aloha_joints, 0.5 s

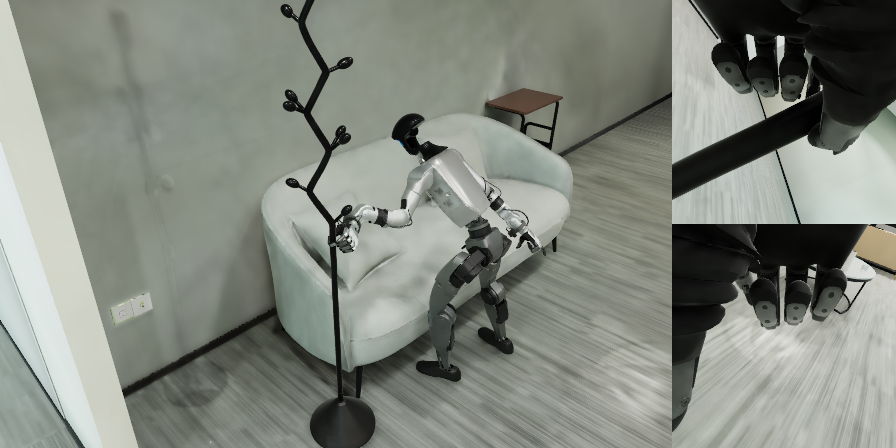R joints 5 -11 -12 88 62 3 0, -364 -214 573, 17 -2 -99, 99 3 17, 91, tips -27 -51 133, -35 -166 122, -3 -86 83, 11 -90 81, 23 -97 75. L joints -40 50 62 18 -19 48 61, 122 598 918, 58 81 -1, -81 58 1, 11, tips 6 87 131, 7 113 133, 9 90 84, 21 93 81, 32 98 73. Camera -759 1975 1915, 46 -74 -49, -86 -51 -3
[-0.700, 0.878, 1.074, 0.315, -0.331, 0.841, 1.057, 0.12, 0.006, 0.087, 0.131, 0.007, 0.113, 0.133, 0.009, 0.090, 0.084, 0.021, 0.093, 0.081, 0.032, 0.098, 0.073, 0.087, -0.192, -0.215, 1.541, 1.077, 0.061, 0.001, 1.00, -0.027, -0.051, 0.133, -0.035, -0.166, 0.122, -0.003, -0.086, 0.083, 0.011, -0.090, 0.081, 0.023, -0.097, 0.075]

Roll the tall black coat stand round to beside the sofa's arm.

[-0.799, 0.924, 0.996, 0.406, -0.298, 0.806, 1.113, 0.00, 0.006, 0.087, 0.131, 0.007, 0.113, 0.133, 0.009, 0.090, 0.084, 0.021, 0.093, 0.081, 0.032, 0.098, 0.073, 0.087, -0.192, -0.215, 1.541, 1.077, 0.061, 0.001, 1.00, -0.027, -0.051, 0.133, -0.035, -0.166, 0.122, -0.003, -0.086, 0.083, 0.011, -0.090, 0.081, 0.023, -0.097, 0.075]
